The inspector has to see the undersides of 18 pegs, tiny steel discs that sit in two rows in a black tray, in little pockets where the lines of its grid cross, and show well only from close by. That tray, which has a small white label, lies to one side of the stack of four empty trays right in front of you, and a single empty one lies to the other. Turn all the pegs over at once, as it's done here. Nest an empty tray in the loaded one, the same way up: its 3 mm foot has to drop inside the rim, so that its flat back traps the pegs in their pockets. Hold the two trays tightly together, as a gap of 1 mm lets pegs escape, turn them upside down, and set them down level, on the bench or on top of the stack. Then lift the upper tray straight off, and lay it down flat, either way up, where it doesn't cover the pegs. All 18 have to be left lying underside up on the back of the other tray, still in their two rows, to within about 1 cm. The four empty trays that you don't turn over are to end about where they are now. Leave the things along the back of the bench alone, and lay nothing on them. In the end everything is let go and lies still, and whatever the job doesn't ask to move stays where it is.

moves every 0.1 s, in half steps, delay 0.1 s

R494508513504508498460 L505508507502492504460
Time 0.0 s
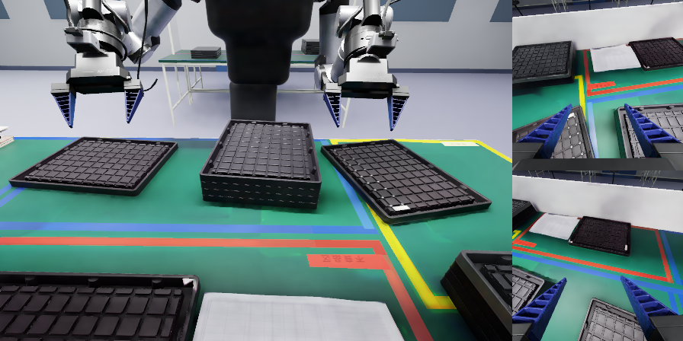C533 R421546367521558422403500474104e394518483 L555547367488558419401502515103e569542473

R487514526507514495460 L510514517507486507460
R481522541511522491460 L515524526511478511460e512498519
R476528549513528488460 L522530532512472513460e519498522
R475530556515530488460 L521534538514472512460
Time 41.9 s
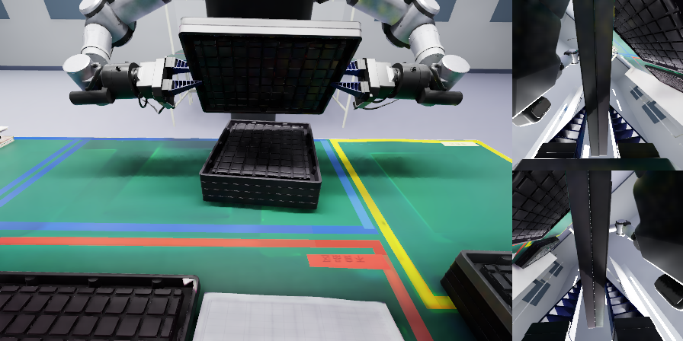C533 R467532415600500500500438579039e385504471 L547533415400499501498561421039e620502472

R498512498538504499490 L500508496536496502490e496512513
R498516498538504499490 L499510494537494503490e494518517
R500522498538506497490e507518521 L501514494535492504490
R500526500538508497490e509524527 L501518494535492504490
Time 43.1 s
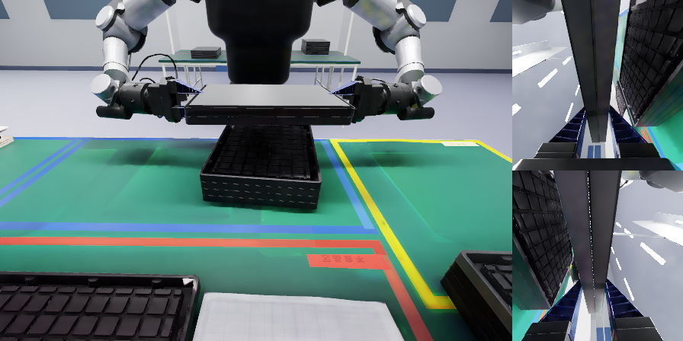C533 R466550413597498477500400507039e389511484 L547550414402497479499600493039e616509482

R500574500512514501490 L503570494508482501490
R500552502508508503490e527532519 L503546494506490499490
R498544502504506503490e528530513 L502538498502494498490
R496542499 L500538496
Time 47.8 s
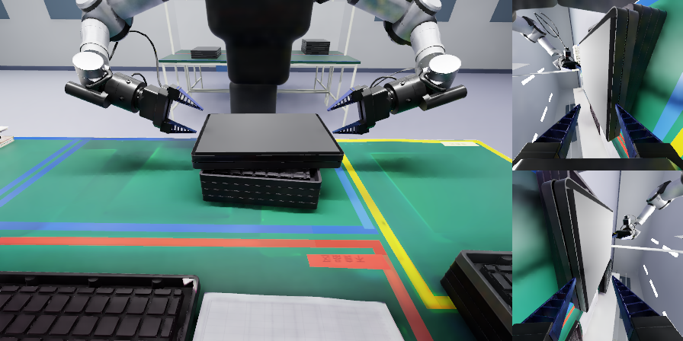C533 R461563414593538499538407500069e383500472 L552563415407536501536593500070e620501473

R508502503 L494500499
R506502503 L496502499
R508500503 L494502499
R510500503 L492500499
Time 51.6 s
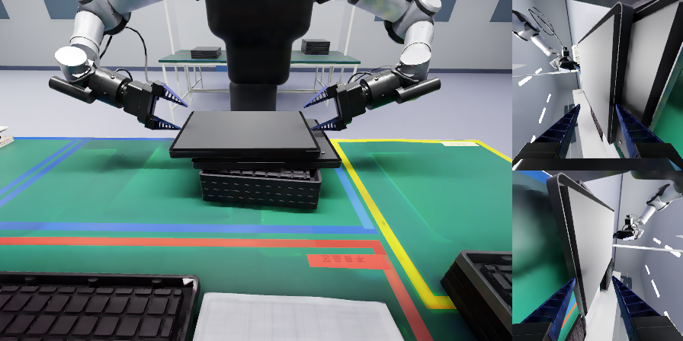C533 R450561416592539498539408500071e381496475 L536562417407537500537593500071e621500473

R511498507 L492496503
R511496505 L492494503
R511496505 L492494503
R511496505 L492494503
R511496505 L492494503
R511496505 L492494503
R511496505 L492494503
R507498505 L496496502
R503500506 L500498502
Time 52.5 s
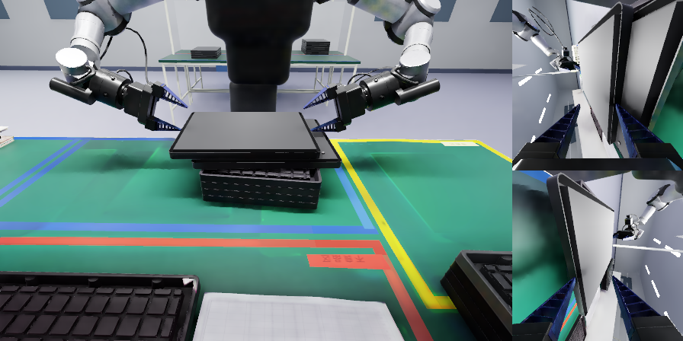C533 R450562416592539498539408500071e382496474 L536562417407537500537593500071e620501473

R499500504 L504498501
R494502503 L506500499
R490502501 L512500499
R486502500 L516500498
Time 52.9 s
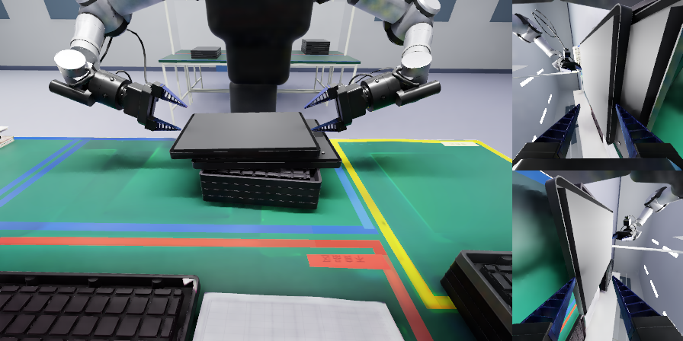C533 R449562417593538499538407500071e382497474 L537562418407536501536593499071e620501473

R478506501501502496500 L524496497
R472512499501506492500 L530490496500498496500
R482524500500512484500 L540474497498498486500
R492530501499518478500 L544460499500500480500
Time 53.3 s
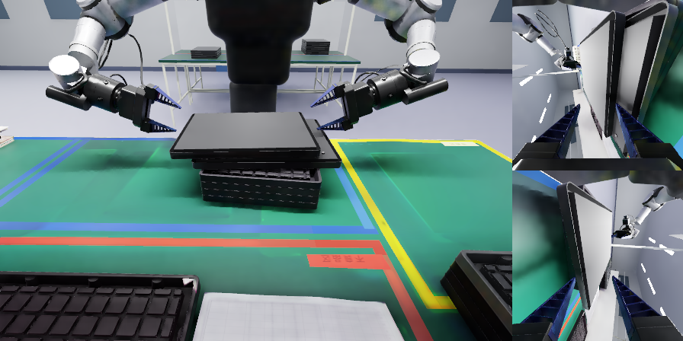C533 R446563417594535498535406500071e383499474 L541561417407537501537593500071e621499474

R497532504501520476500 L544450499499500478500
R496530502501520476500 L542448499499500476500
R498522500500514484500 L528464501500502482500
R518514496501508488500 L520474501499502488500
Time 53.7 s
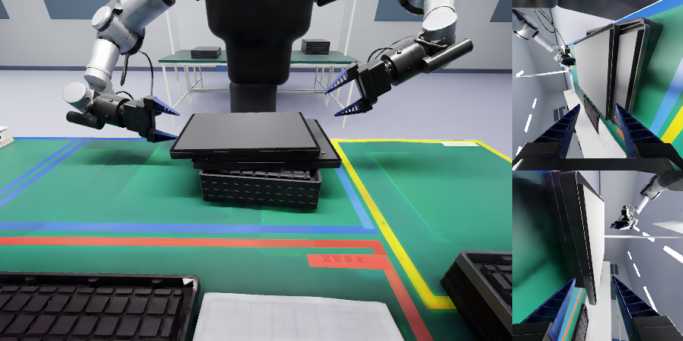C533 R445569417597517485517401498071e389512476 L551551417415552500552585500071e626478474

R535506494498506486500 L520478500499500490500
R538504495498504486500 L520480498499500490500
R528506497499504490500 L516484500501500490500
R520504496499502492500 L510488499501500492500
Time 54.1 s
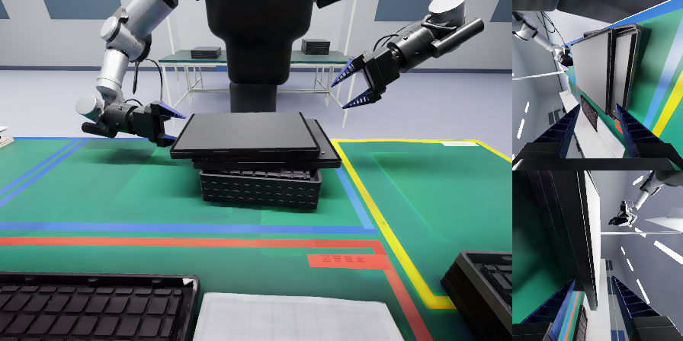C533 R451570416598508481508400499071e394518477 L555546417419558501558581499071e626468473

R518504498501502494500 L508490499
R516504496500502496500 L508492499500500496500
R514502500500500496500 L508494499
R512502501 L504496500500500496500e499494506
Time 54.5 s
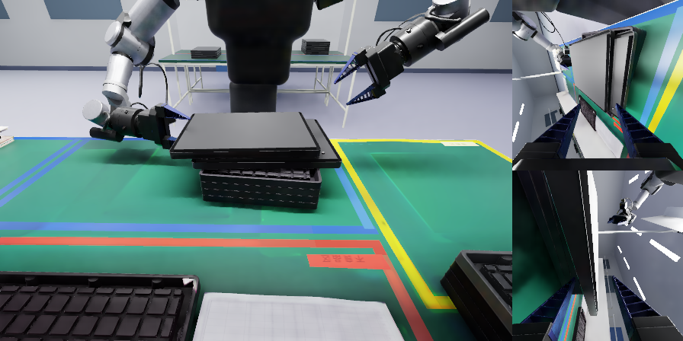C533 R455570415598504479504400500071e396520476 L557544417421561501561579500071e625461472

R512502499500500496500 L504496500e501502510
R514502498 L504492500498500498500
R514502498501502496500 L506494499500500496500
R508502501 L502496500
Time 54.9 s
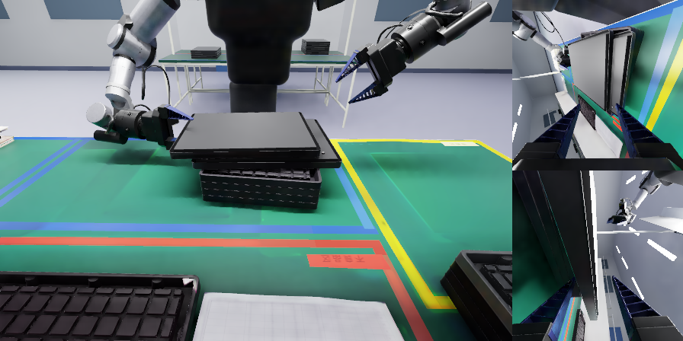C533 R457570415598501479501400500071e398522475 L558543417422563500563578499071e625461473

R504502503
R500502504
hold
hold
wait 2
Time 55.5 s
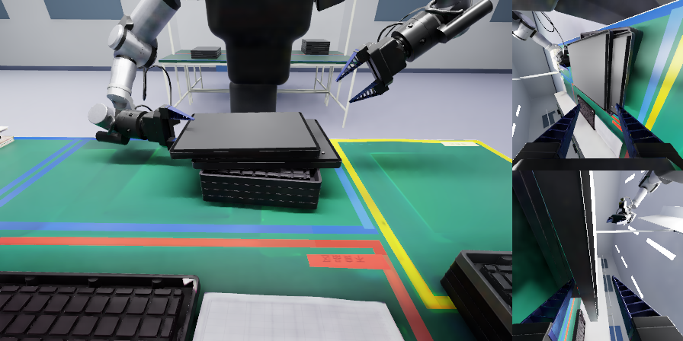C533 R458570415598501479501400500071e398522476 L558542417422563500563578499071e625461474

hold
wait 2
R500500500500500500460
R500500500500500500460
R500500500500500500460
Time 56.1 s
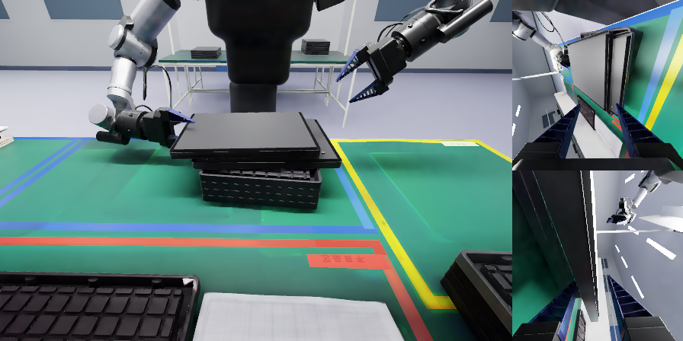C533 R458571415598501479500400500046e398522476 L558542417423563501563577499071e625461474

R500500500500500500463
R500500500500500500476
R500500500500500500480
R500500500500500500480
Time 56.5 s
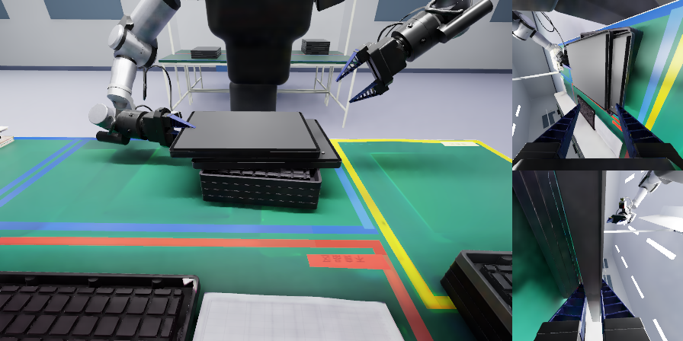C533 R458571415598501479500400500021e398522476 L558542417423563501563577499071e625461474

R500500500500500500480
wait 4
R500486500
R500470500
R496446499
R494430499498504500490
R471448508498518500490
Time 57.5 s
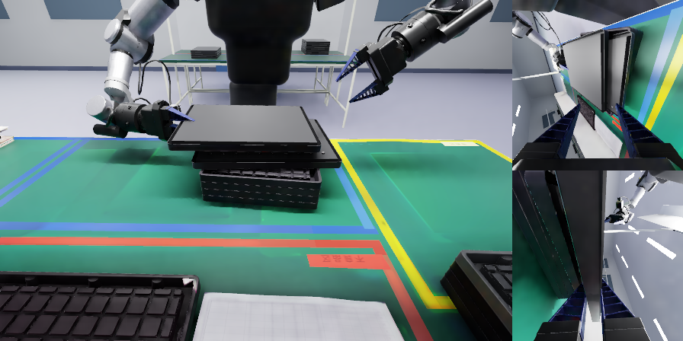C533 R457564415597501478501400499021e394518481 L558542417423563501563577499071e625461474

R450474516498530498490
R440496520500534500490e509488588
R440498518500536500490e521496586
R437500516500538500490
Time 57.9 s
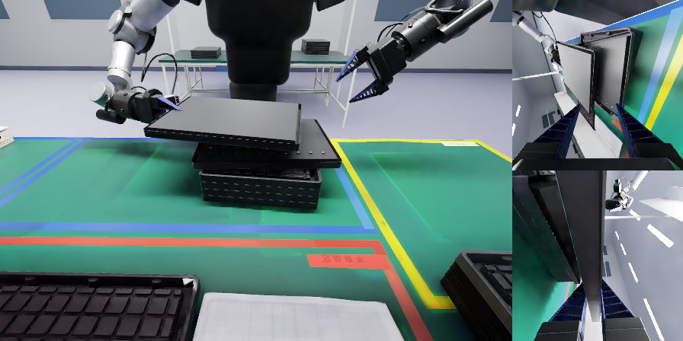C533 R447559418591501458501400500021e392512496 L558542417423563501563577499071e625461474

R437500516500536500490
R437500516500536500490
R437500516500536500490e549506572
R438500518500536500490e559512569
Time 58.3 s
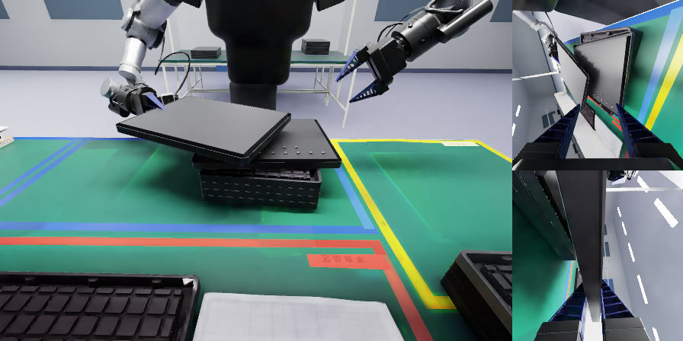C533 R435560422576501435500400499021e397510510 L558542417423563501563577499071e625461474

R434496516498538500490
R435498516498536500490
R437500516500536500490
R435500516500536502490e566512542
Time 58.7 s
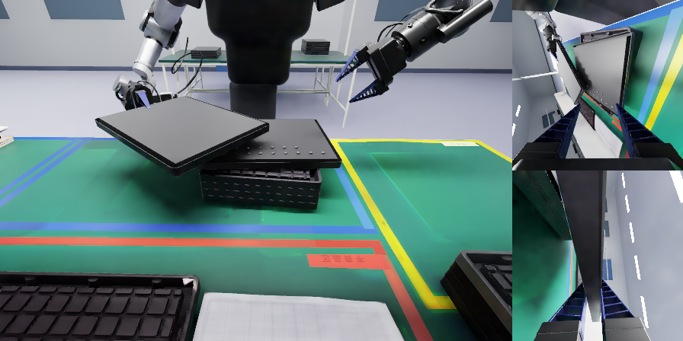C533 R422560425556501417500400499021e408512522 L558542417423563501563577499071e625461474

R436498518498536502490e575518539
R432496517498538500490
R436500518500536500490
R438504518500536502490
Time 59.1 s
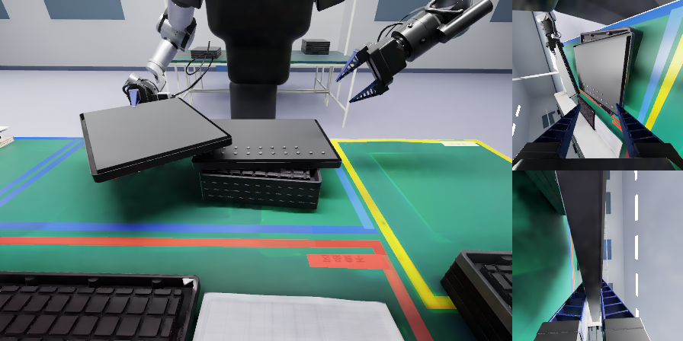C533 R408561429532501405500400499021e421514529 L558542417423563501563577499071e625461474

R436508518500536502490e562518512
R447530513506530503490e553522502
R458548505511524505490
R474544501511516505490
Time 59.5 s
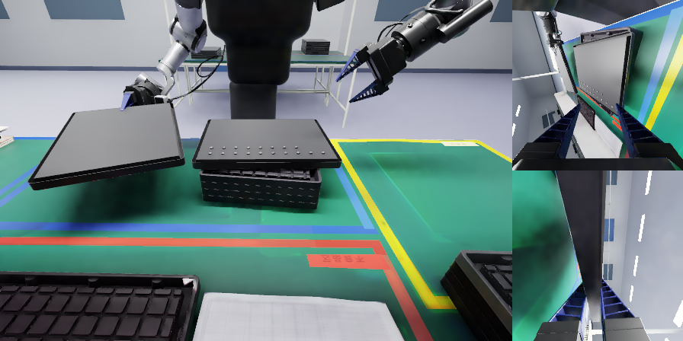C533 R397566433509505401501400495021e431516531 L558542417423563501563577499071e625461474

R488538498510506503490
R495534495508502503490
R499530494506500503490
R501526494506500501490
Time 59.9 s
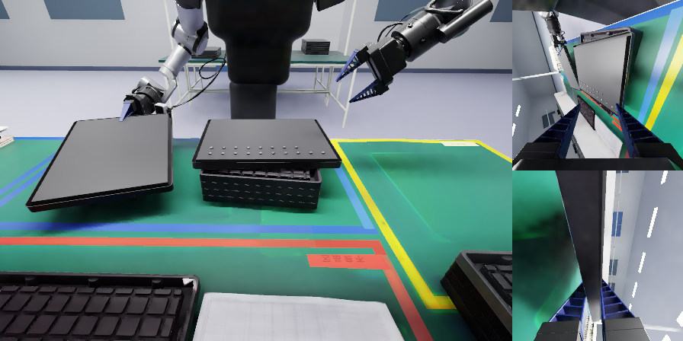C533 R394574433503513401503401487021e432518530 L558542417423563501563577499071e625461474

R499522494
R501510496
R501508496502498502490
R501510496
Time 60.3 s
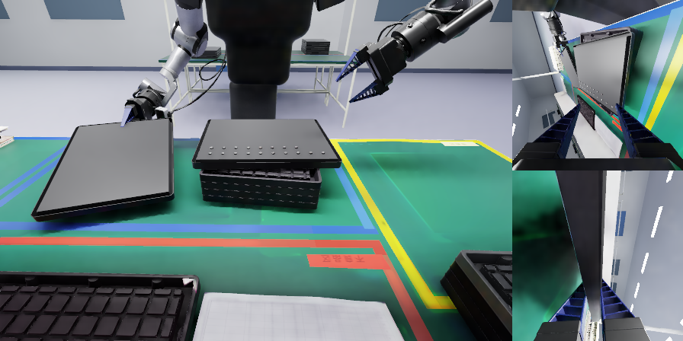C533 R394578432503516401503401485021e432519529 L558542417423563501563577499071e625461474

R501512494502498502490
R501512494504498501490
R501512496
R501506496
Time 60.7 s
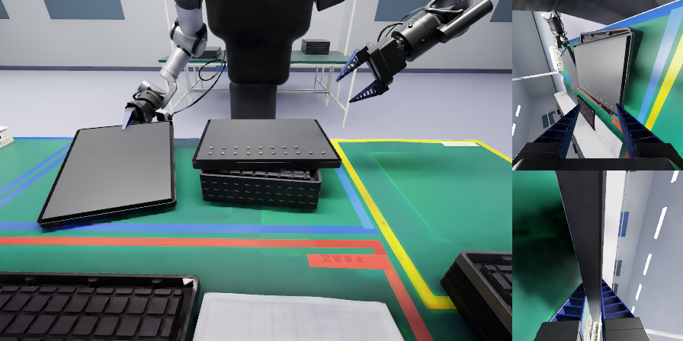C533 R394581432503518402504402482021e431520528 L558542417423563501563577499071e625461474

R501502496
R501500496
hold
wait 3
R500498498500500500540
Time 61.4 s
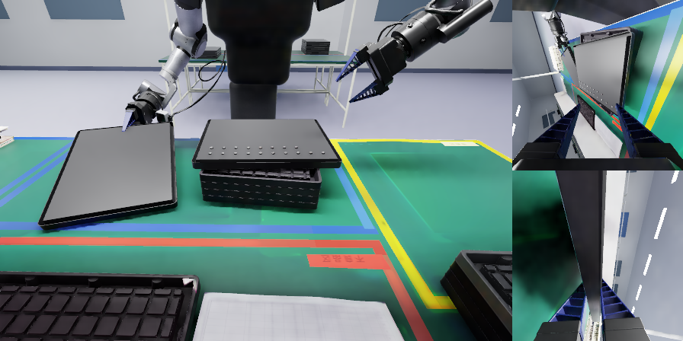C533 R395582432504518402504402482021e431520528 L558542417423563501563577499071e625461474

R500498500500500500540
R500500500500500500536
R500500500500500500516
hold
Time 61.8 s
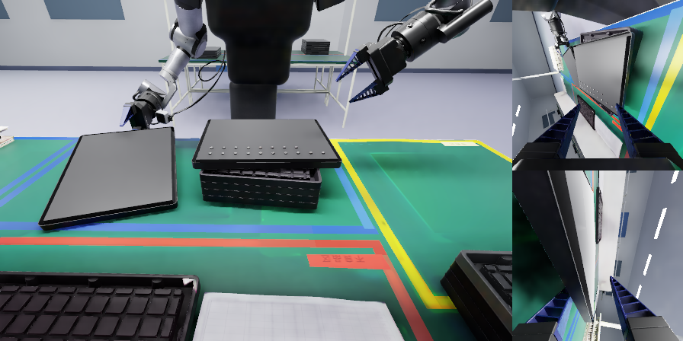C533 R395581432504518402504402482062e431520528 L558542417423563501563577499071e625461474

hold
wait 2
R500504500506500501500
R498506500510500501500
R500508500516500500500
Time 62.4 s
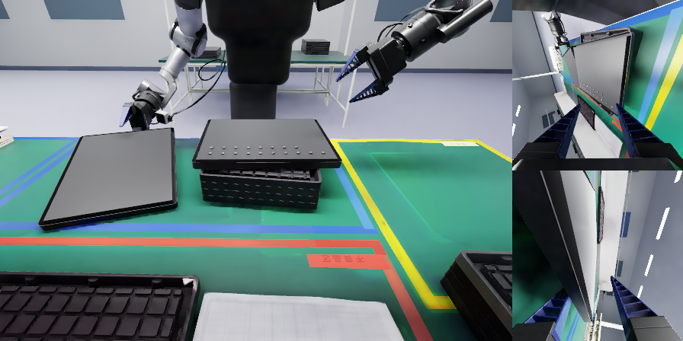C533 R394582431503521402505402479065e431519529 L558542417423563501563577499071e625461474

R500514498520500500500
R502514498526500499500
R502518498530500498500
R504516498528500501500
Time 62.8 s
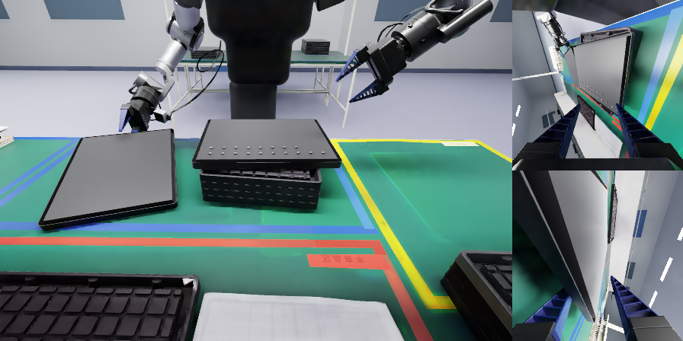C533 R394586431503538407503407463065e427513532 L558542417423563501563577499071e625461474

R503518496528500501500
R504518498530500498500
R504516501530498498500
R502510532518498500500
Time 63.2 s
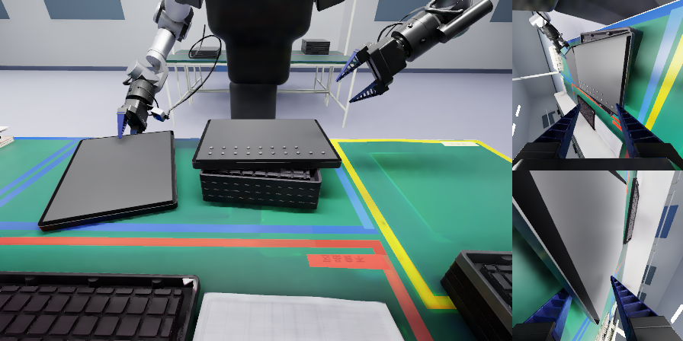C533 R393590431502557418503418443065e417504534 L558542417423563501563577499071e625461474

R499504561508498499500
R490504564
R485478558
R488456562
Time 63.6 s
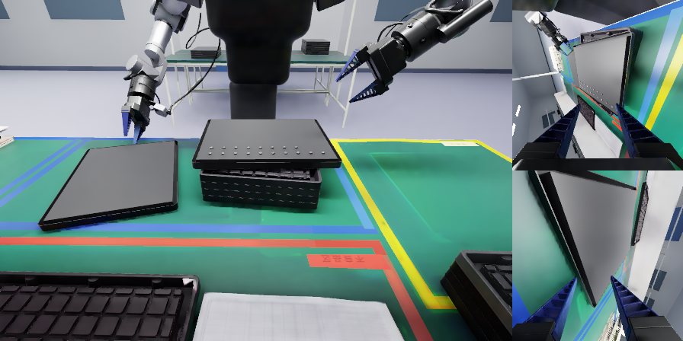C533 R393590441504562422503422438065e415496537 L558542417423563501563577499071e625461474

R488438552
R493428537
R495436525
R494450519
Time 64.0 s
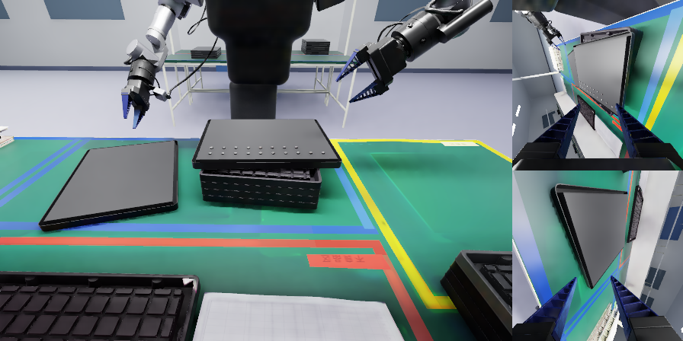C533 R392579450504562422503422438065e419486542 L558542417423563501563577499071e625461474

R497472508
R498490502
hold
hold
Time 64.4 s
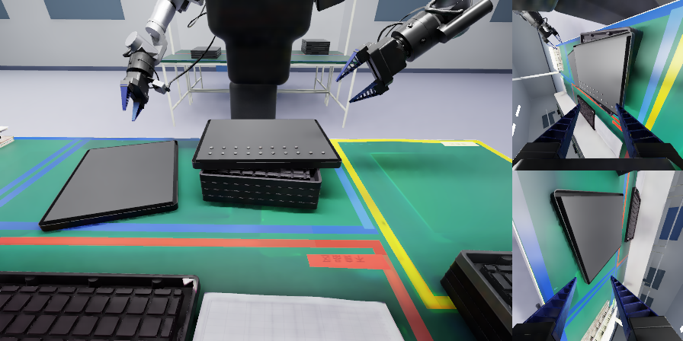C533 R392573452504562422503422438065e420480543 L558542417423563501563577499071e625461474

hold
hold
hold
hold
